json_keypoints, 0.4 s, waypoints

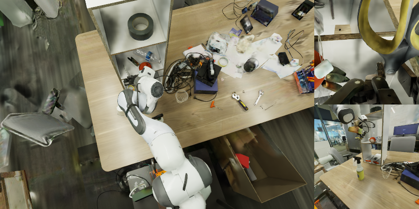R 721 142 400, 60 31 -74, -22 95 22, 19. Camera 239 118 1427, 26 -8 -96, -25 -97 2
{"arm": {"points": [648.9, 105.3, 489.0, 725.0, 123.9, 396.1, 716.5, 160.7, 404.6]}}

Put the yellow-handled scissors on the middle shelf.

{"arm": {"points": [724.9, 111.2, 466.3, 803.4, 135.1, 378.1, 799.4, 154.7, 382.2]}}
